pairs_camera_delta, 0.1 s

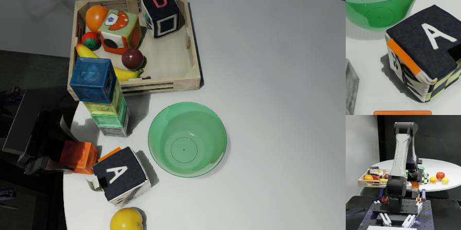R -207 83 524, 80 33 51, -9 90 -43, 50. Camera 543, -1 -43 -90

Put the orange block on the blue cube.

position x=-3 y=-10 z=-21 rotation rx=-0.1 ry=-0.1 rz=+0.0 grip=-40
